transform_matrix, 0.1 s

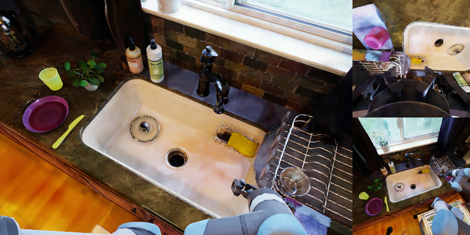R -128 -398 181, 6 -55 -84, 100 9 1, 85. Camera -18 -148 805, 27 -47 -84, -88 -48 -1
matrix: -0.067 0.996 0.057 -0.128 0.833 0.088 -0.547 -0.398 -0.550 0.011 -0.835 0.181; gripper: 0.085

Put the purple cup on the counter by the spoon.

matrix: -0.075 0.995 0.063 -0.200 0.773 0.098 -0.627 -0.374 -0.631 0.001 -0.776 0.166
